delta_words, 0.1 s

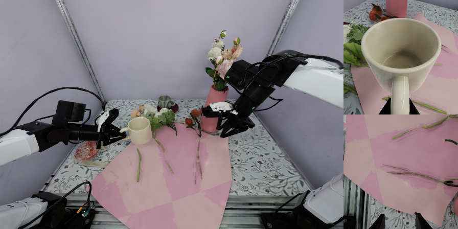R 172 331 302, -40 91 -5, -7 3 100, 37. L -207 392 341, 80 50 34, 41 -5 -91, 15. Camera 579, -1 64 77, 100 1 0

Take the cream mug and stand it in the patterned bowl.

R right 3 down 2 away 7 tipaway 1 cw 2 open 1 L left 43 down 13 away 4 tipnear 3 ccw 13 tipleft 4 close 15
